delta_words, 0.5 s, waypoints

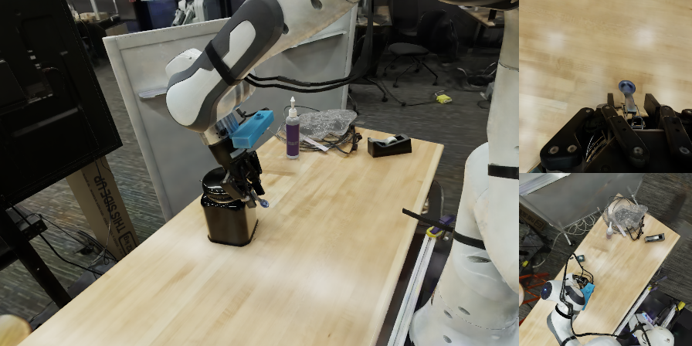R -40 463 552, 38 91 -17, -40 0 -92, 42. Camera 599, -4 58 81, 100 6 0

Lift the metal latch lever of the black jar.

R left 19 up 24 away 6 tipaway 5 ccw 1 tipleft 11 close 1
